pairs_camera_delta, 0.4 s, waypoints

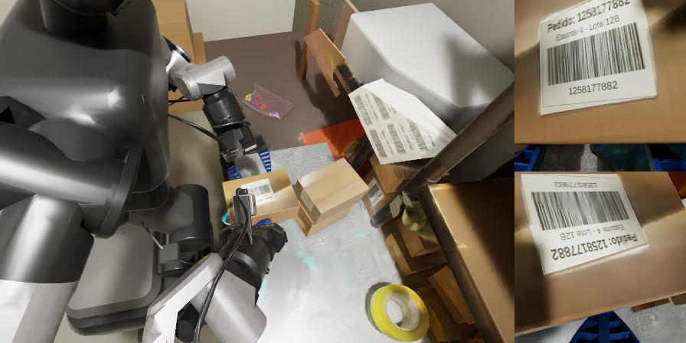R 22 125 627, 24 -21 95, 94 -18 -28, 0. L -4 15 701, 41 86 31, -91 38 16, 69. Camera 807, 0 -52 -85

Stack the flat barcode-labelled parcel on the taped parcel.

R: position x=+53 y=-6 z=-75 rotation rx=-1.2 ry=-0.7 rz=-2.1 | L: position x=+48 y=+2 z=-87 rotation rx=-1.5 ry=+0.1 rz=-2.0 grip=-1
